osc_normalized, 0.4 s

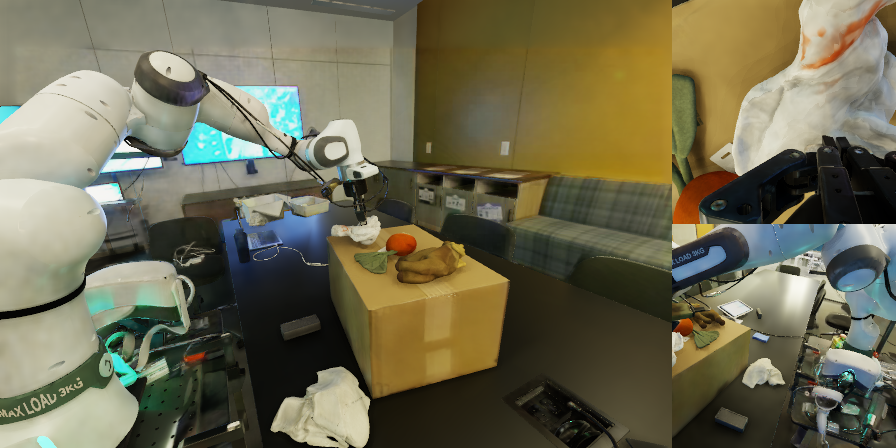R 669 331 321, 16 -7 -99, 50 87 2, 1. Camera 270 -430 613, 35 89 -31, 92 -38 -6

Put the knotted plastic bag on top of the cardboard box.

[0.001, 0.002, 0.003, 0.001, -0.001, 0.003, 1.00]
